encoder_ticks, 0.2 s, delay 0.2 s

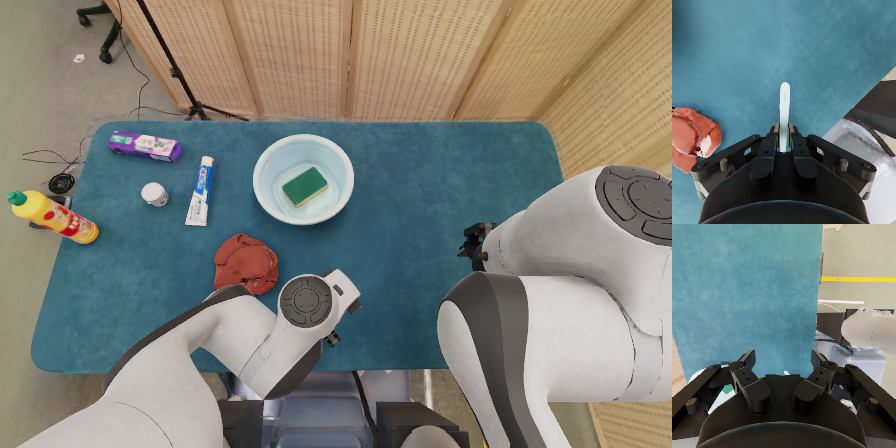R joints 1 -41 0 -153 0 112 45, 333 -249 313, 2 0 -100, -100 -1 -2, 85. L joints -16 -3 -26 -161 -5 158 -34, 283 1 78, -1 -1 -100, -74 -67 1, 12. Camera 228 -27 850, 35 -1 -94, 2 -100 2
2054,1576,2046,310,2043,3327,2558,85,1867,2012,1750,222,1986,3843,1659,12

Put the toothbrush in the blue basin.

2054,1576,2046,310,2043,3327,2558,85,1898,1954,1791,325,1976,3686,1734,0
